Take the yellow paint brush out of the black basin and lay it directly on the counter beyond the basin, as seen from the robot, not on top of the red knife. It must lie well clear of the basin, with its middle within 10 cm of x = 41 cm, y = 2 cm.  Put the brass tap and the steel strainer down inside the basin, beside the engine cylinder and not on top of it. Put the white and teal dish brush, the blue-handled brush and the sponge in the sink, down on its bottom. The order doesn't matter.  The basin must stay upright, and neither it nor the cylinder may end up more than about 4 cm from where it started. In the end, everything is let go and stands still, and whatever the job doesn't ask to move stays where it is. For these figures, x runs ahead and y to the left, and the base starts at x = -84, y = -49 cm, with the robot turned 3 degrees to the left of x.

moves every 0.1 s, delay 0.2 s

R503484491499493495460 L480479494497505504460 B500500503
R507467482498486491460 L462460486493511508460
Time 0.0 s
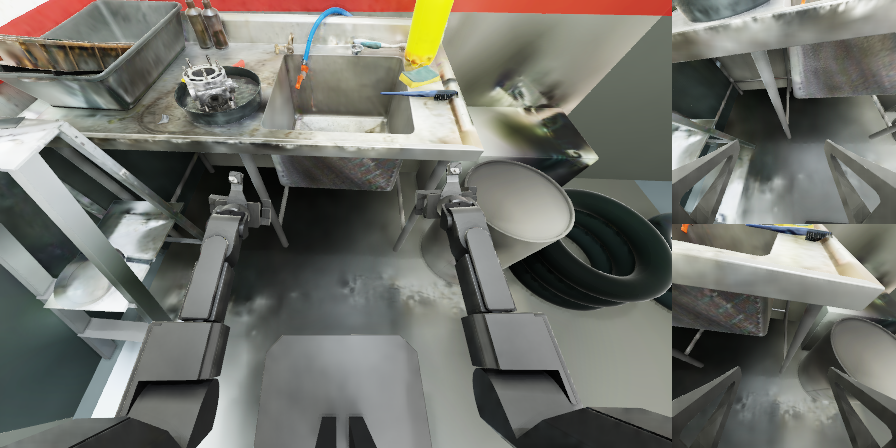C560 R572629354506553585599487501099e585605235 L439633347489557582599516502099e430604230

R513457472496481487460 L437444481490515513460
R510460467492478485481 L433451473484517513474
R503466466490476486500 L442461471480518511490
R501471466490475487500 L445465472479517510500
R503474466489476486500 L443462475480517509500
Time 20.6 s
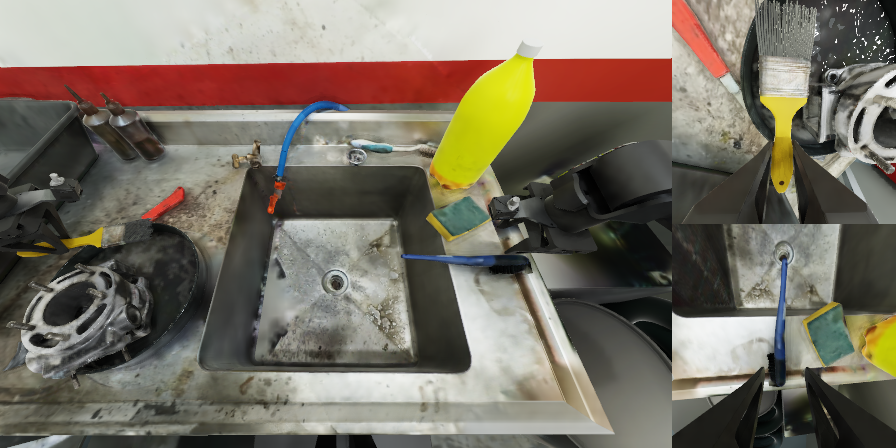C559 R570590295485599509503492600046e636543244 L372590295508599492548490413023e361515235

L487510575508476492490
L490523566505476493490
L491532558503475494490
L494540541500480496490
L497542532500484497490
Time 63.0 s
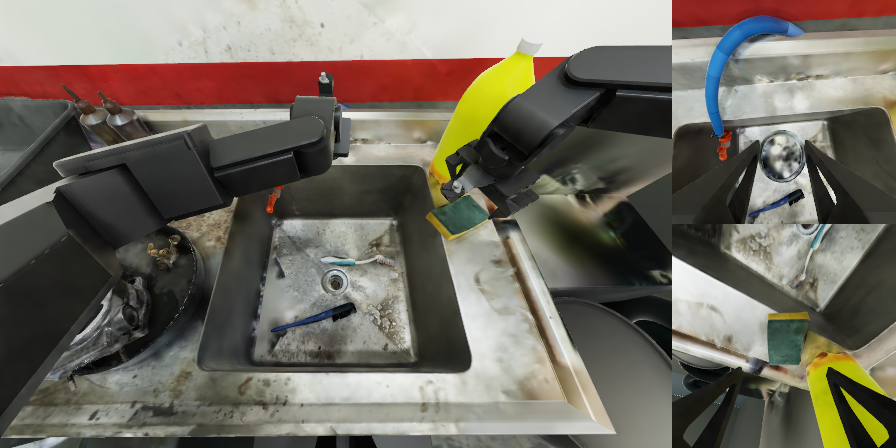C560 R568594320511599508453498588096e623516286 L490592357505584554600499491052e422553303

L431466485494493498490
L432471480494493498490
L433480471494493498490
L434485467494492498490
L436491462494491498490e452476452
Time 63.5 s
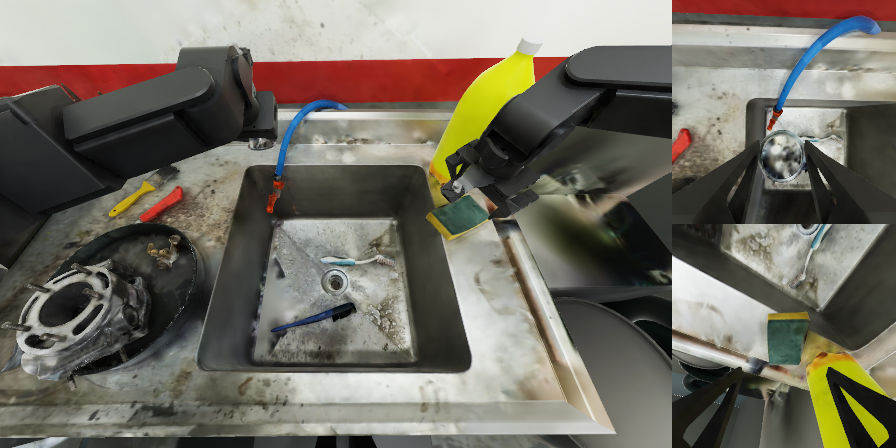C560 R568594320511599508453498588096e623516286 L456582348500591541600498504052e396540291

L436499458493490499490e456477448
L433499458494489501490
L435500458494489500490
L435502458494489500490
L433500459494488500490
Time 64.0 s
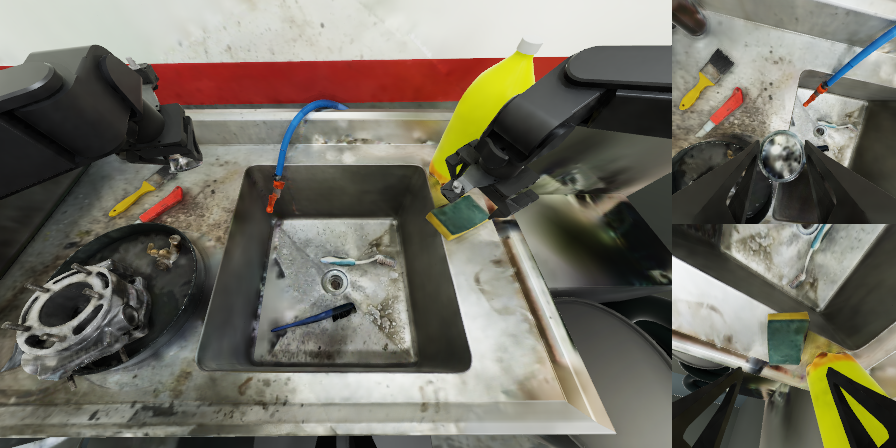C560 R568594320511599508453498588096e623516286 L425582329497596528598497521052e375530266

L435503460493488500490
L436506461493488500490
L444520466492489501490
L449531471492489502490
L467543478493492500490
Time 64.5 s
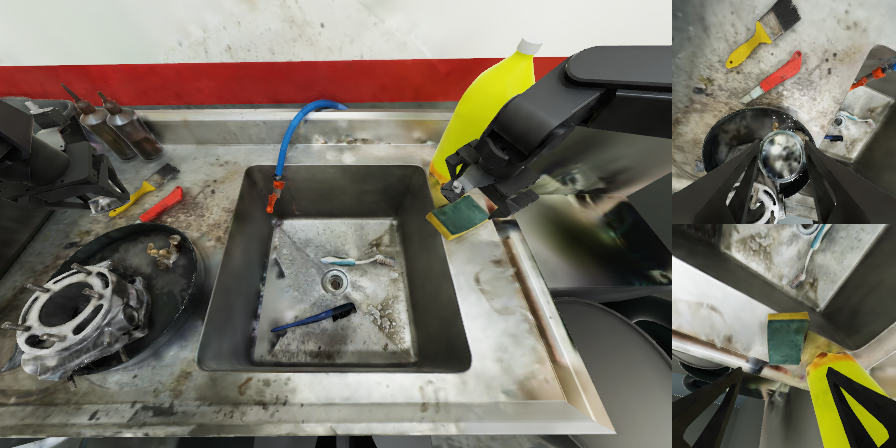C560 R568594320511599508453498588096e623516286 L396587309494599515593500537052e366522242

L476548483494493501490
L485545487494495501490
L493541492496497500490
L503532499499500498490
L504525498
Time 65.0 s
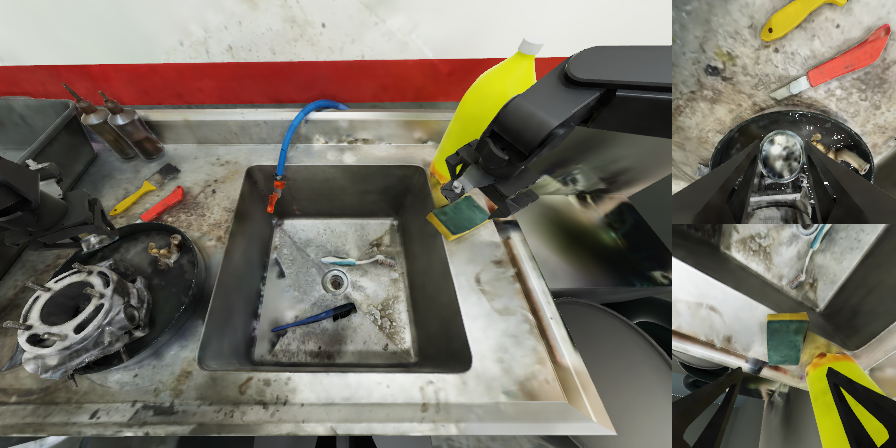C560 R568594320511599508453498588096e623516286 L386607304494599508589502546052e365522239

L502514499
L504510499500501499490
L503506499
L501504497
L500502498
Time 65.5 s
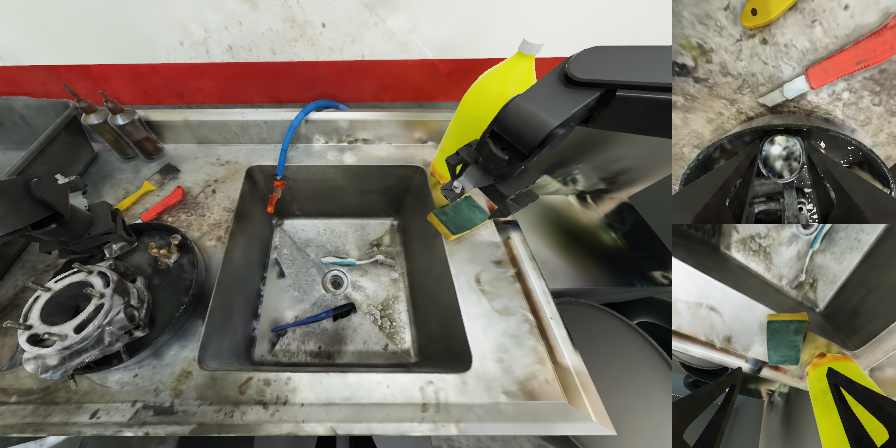C560 R568594320511599508453498588096e623516286 L388613304495600509590501544052e366525242

L500502498
L500502498
L500502499
L501501500500500500517
L501500500500500500517
L501499500500500500516
